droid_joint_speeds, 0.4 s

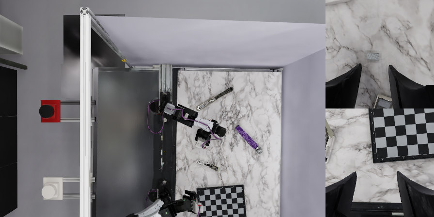R joints 26 34 43 -49 20 16, 195 -262 192, 79 1 -62, 2 -100 1, 68. L joints -23 108 62 -45 52 91, 241 83 36, -33 -71 -62, -91 41 2, 45. Camera 52 286 1995, -3 0 -100, 100 1 -3

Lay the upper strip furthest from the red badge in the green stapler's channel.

[0.00, 0.00, 0.00, 0.00, 0.00, 0.00, 0.20, 0.00, -0.01, -0.01, 0.02, -0.01, -0.02, 0.46]
